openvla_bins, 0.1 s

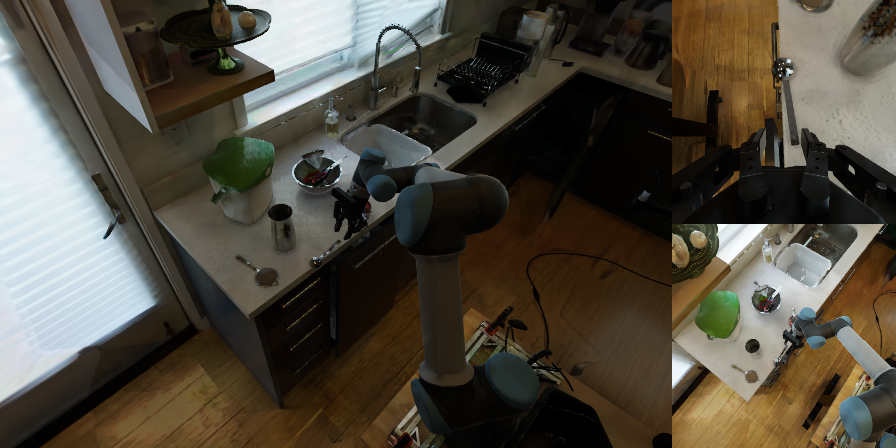R 23 25 1359, -33 81 48, -66 -56 50, 40. Camera 1079, 0 -69 -73

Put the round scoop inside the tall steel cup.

128 128 128 128 128 128 120
